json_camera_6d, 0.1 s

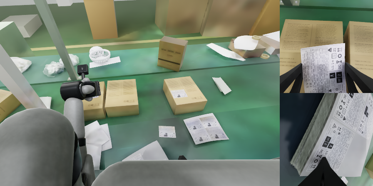R 115 304 532, -56 37 74, -65 -75 -11, 0. L -243 -17 685, -13 -5 99, 98 -14 12, 60. Base. Camera 640, -1 -70 -71
{"right": {"position": [0.115, 0.304, 0.532], "rotation": [-0.518, 0.541, -0.663, -0.648, -0.754, -0.109], "gripper": 0.000}, "left": {"position": [-0.243, -0.017, 0.685], "rotation": [-0.137, -0.988, -0.067, 0.982, -0.145, 0.125], "gripper": 0.060}, "base": [0.000, 0.000, 0.000]}

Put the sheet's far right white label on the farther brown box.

{"right": {"position": [0.119, 0.311, 0.532], "rotation": [-0.521, 0.534, -0.666, -0.654, -0.751, -0.090], "gripper": 0.000}, "left": {"position": [-0.249, -0.010, 0.686], "rotation": [-0.159, -0.986, -0.057, 0.977, -0.166, 0.138], "gripper": 0.055}, "base": [0.000, 0.000, 0.000]}
